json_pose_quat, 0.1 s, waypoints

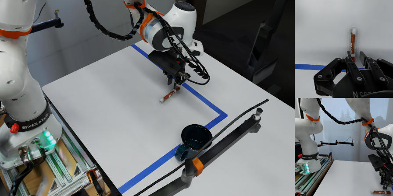R 524 -99 70, -3 3 -100, -9 100 3, 30. Camera -35 -633 804, 42 54 -73, 78 -62 0
{"arm": {"position": [0.524, -0.099, 0.070], "rotation": [0.013, 0.045, -0.999, -0.015], "gripper": 0.030}}

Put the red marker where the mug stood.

{"arm": {"position": [0.531, -0.095, 0.055], "rotation": [0.000, 0.060, -0.998, -0.002]}}
